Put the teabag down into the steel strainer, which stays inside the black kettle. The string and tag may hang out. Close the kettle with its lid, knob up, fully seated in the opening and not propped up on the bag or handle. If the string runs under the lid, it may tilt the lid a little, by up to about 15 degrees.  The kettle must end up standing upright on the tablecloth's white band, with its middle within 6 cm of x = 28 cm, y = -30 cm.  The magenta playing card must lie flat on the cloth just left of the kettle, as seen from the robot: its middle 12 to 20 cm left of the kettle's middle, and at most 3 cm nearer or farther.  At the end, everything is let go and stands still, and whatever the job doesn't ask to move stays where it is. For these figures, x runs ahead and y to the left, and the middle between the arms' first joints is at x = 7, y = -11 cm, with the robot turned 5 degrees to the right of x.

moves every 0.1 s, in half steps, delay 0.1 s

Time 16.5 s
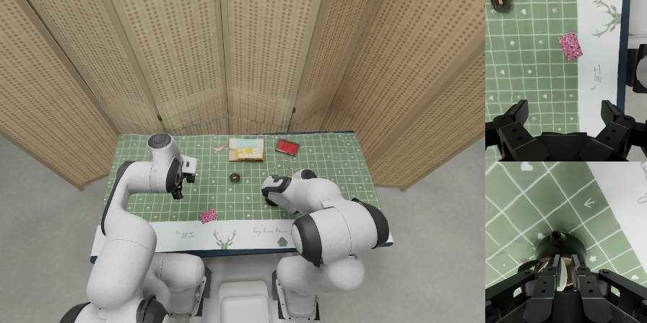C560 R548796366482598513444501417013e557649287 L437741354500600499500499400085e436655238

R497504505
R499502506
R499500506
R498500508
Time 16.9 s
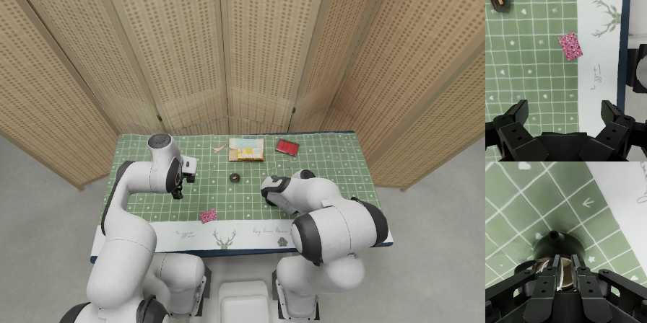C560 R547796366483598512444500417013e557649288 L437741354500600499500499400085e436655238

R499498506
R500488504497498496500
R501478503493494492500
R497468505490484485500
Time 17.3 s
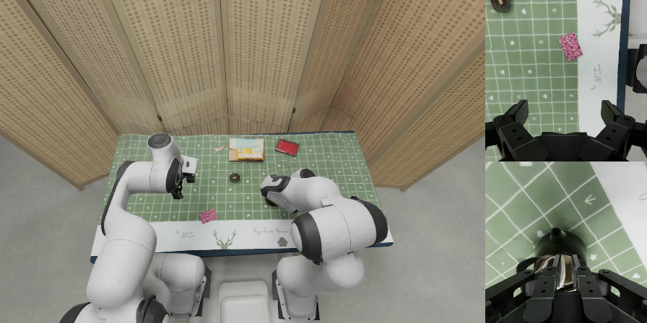C560 R547796367483598512444501417013e557649289 L437741354500600499500499400085e436655238

R494462506487476482500
R494462511488472480500
R497466510490472481500
R501472507492474482500
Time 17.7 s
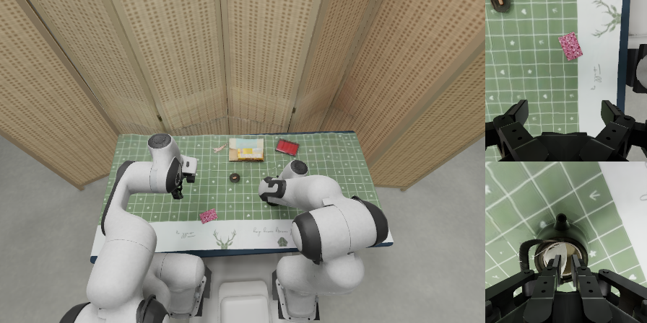C560 R543793370489599506454500411013e557649289 L437741354500600499500499400085e436655238

R509480500493482487500
R513484498493484487522
R513488498494484486522
R512490499492482485521
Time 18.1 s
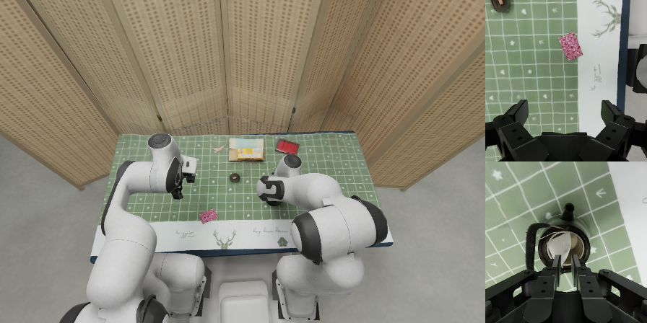C560 R541791372493600503463501407020e557649289 L437741354500600499500499400085e436655238

R511492501492484485509
R511494501493486487500
R513498500495490488500
R518500496494494490500
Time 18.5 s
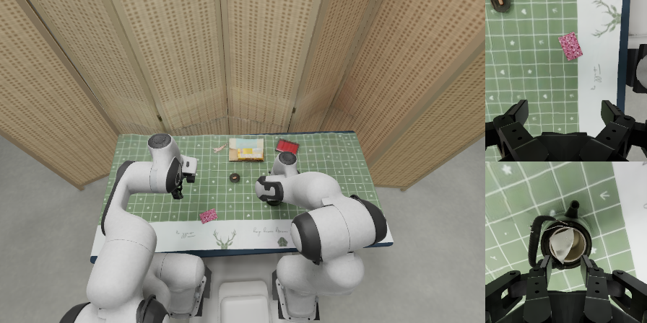C560 R539790374497600502470501405035e557649289 L437741354500600499500499400085e436655238

R520500493493496492500
R522500493495498493500
R522498493495498493500
R522498493495498493500
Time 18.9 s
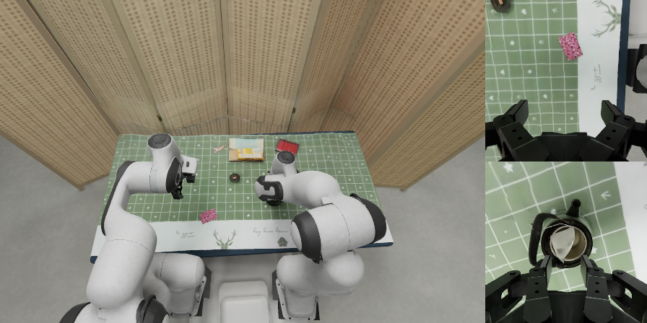C560 R539790374498600501471501404035e557649290 L437741354500600499500499400085e436655238

R519498494497498494500
R514498496
R506498497
R502498496
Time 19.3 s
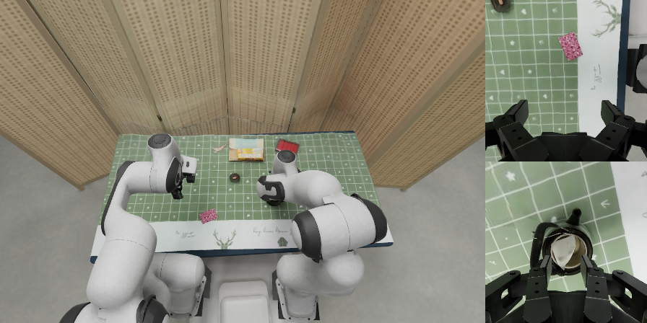C560 R542790373501600499472500404035e557649290 L437741354500600499500499400085e436655238

R499496497
R498496499
hold
hold
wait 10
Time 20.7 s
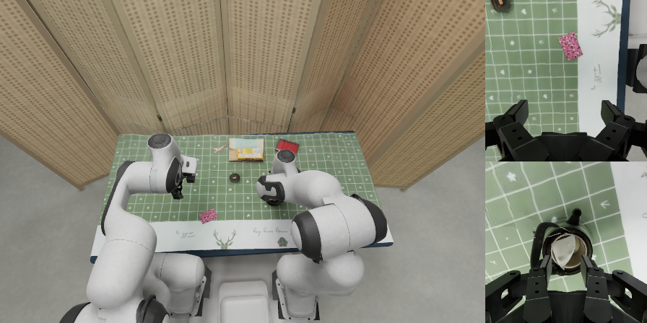C560 R542790373501600500472500404035e557649290 L437741354500600499500499400085e436655238

hold
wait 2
R499502497500500500465
R499502497500500500465
R499502497500500500466
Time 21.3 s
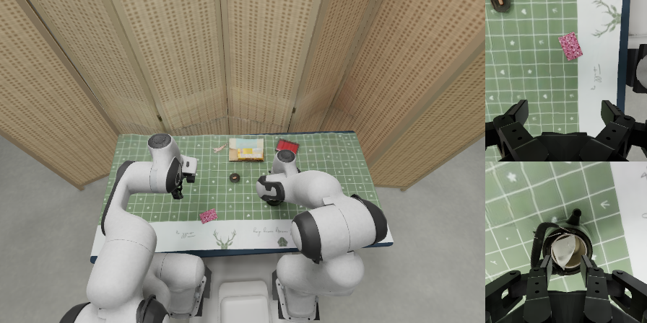C560 R542790373501600500472500404027e557649289 L437741354500600499500499400085e436655238

R499502497500500500480
R499502497500500500495
hold
hold
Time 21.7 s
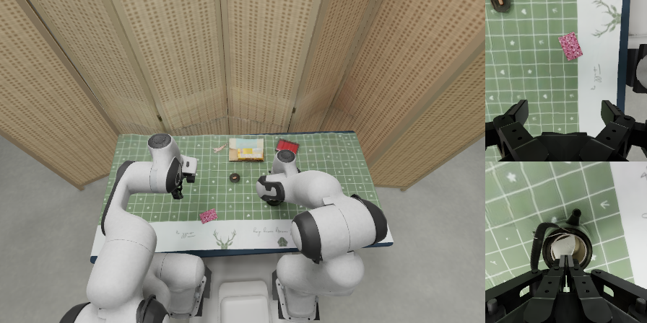C560 R542790373501600500472500404001e557649289 L437741354500600499500499400085e436655238

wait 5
R505512503
R510526503
R508540502
R503552504
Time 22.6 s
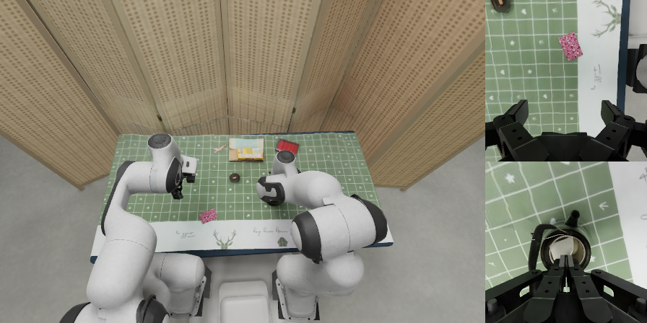C560 R542790373502600499472500404001e557649289 L437741354500600499500499400085e436655238

R497560505
R494564508
R493556510
R494550511
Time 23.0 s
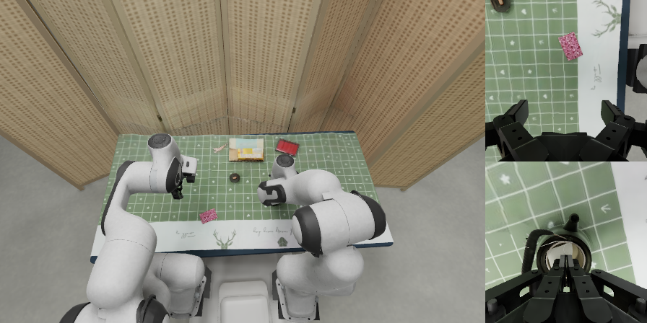C560 R543796372503600500472501404001e558650293 L437741354500600499500499400085e436655238

R496544512
R496542512
R497544510
R497540510
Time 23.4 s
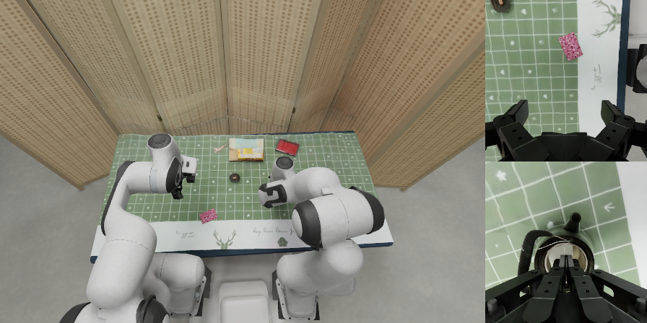C560 R543799372503600501472502404001e559651297 L437741354500600499500499400085e436655238

R500542509
R500544509
R500542509
R500540509
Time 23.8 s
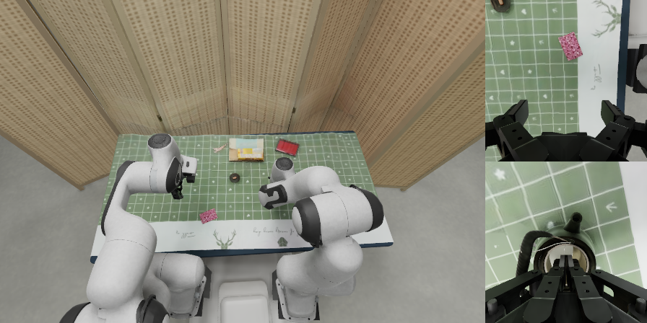C560 R543800372503600501472502404001e559652298 L437741354500600499500499400085e436655238

R500538509
R500538509495500504499
R500536509495500504499
R500536509495500504499
R500536509495500504499
R498536508495500504499
R498536508495500504499
R498542508495500504499
R498548508495500504499
R498550508495500504499
R498554508495502504499
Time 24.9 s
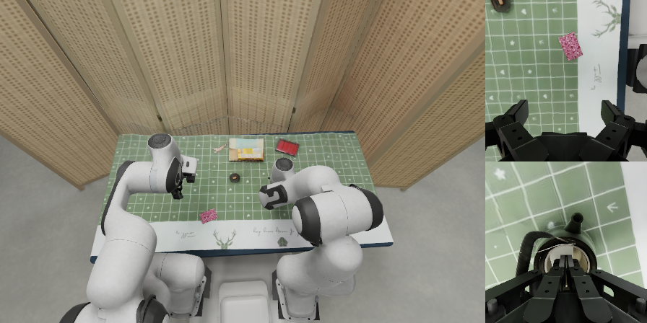C560 R543801372503600502472503404001e559652299 L437741354500600499500499400085e436655238

R498556508495502504499
R499554506494502503499
R499550506494500503499
R497546505494500503499
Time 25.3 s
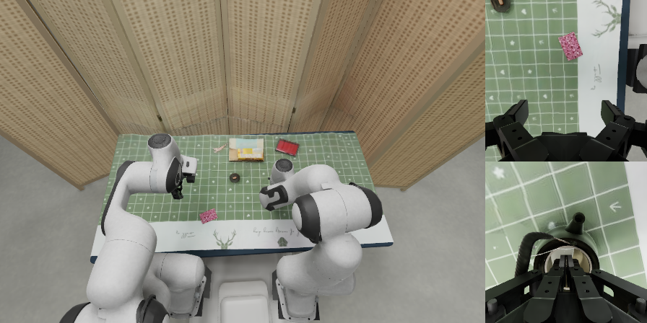C560 R543802373503600502472503404001e559652301 L437741354500600499500499400085e436655238

R498544504494500503499
R500544504494502503499
R500544504494502503499
R500544504494502503499
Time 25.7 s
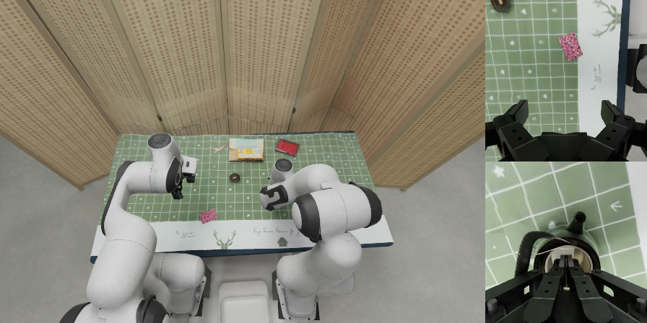C560 R543803373503600502472503404001e559653301 L437741354500600499500499400085e436655238

R500544504494500503499
R501518503494500503499
R501494503493500505499
R501472503493500505499
R502450501494500503499
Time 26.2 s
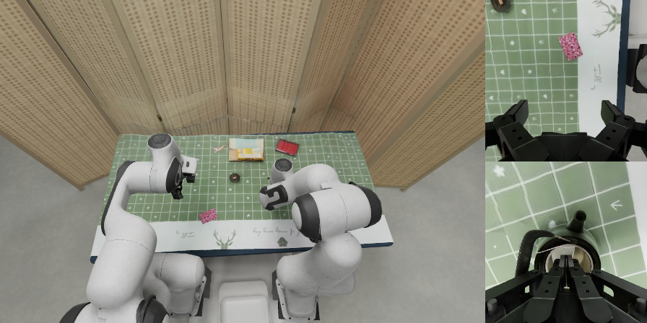C560 R542802373503600502472503404001e559652300 L437741354500600499500499400085e436655238

R504422502496496503499
R503398504498490504499
R473388520498482504530
R445386534498478504530
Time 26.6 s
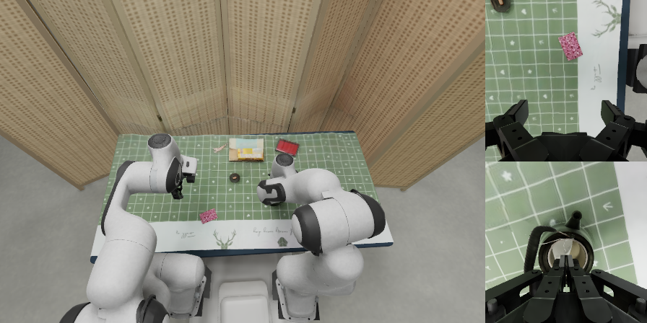C560 R542793373503600500474501404001e558650292 L437741354500600499500499400085e436655238

R419418545498478504530
R403456550497480505518
R397488552496482507506
R422508540494488508500
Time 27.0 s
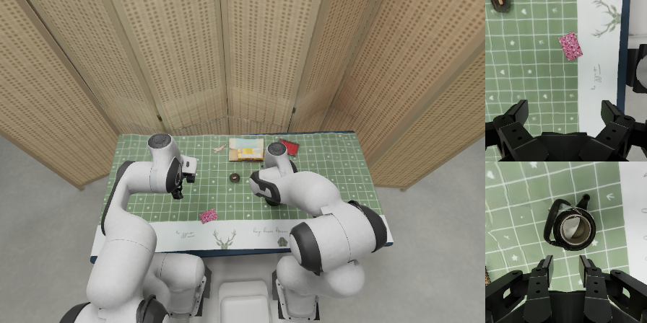C560 R535780377505600502483503402031e555648284 L437741354500600499500499400085e436655238

R424518545492490507500
R422522553493490505500
R411520561493490505500
R424520552494492503500
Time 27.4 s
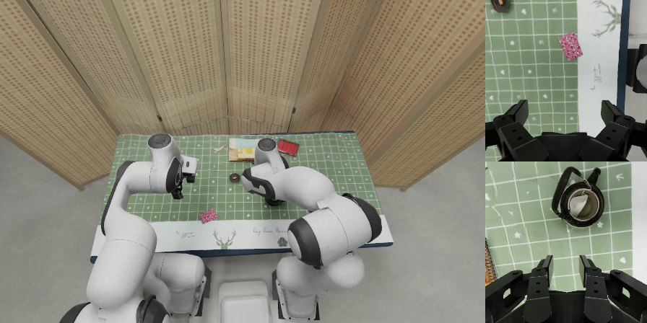C560 R523778382503600503490503401031e554649289 L437741354500600499500499400085e436655238

R420520552492490502500
R418518556492490502500
R409516560494488503500
R424516552494490503500
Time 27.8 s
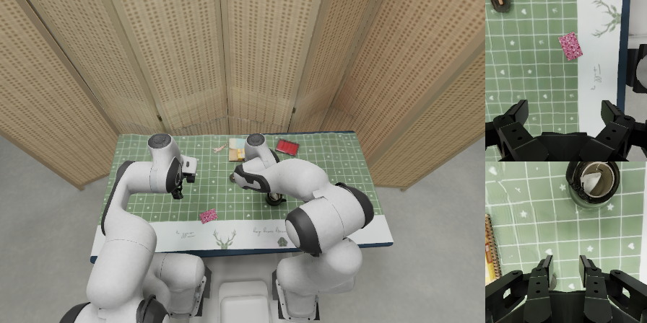C560 R512778388503600503495503400031e553651297 L437741354500600499500499400085e436655238

R422520553494490503500
R421524555494490503500
R411524561494488503500
R425524551494490503500
